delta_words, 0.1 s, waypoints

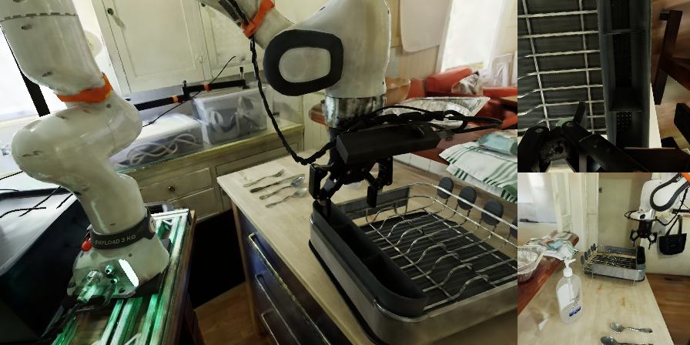R 136 308 441, 0 100 -1, -98 0 -18, 85. Camera 509, -5 43 90, 99 11 0

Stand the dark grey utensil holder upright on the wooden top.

R right 5 down 5 near 14 tipaway 1 ccw 3 close 1
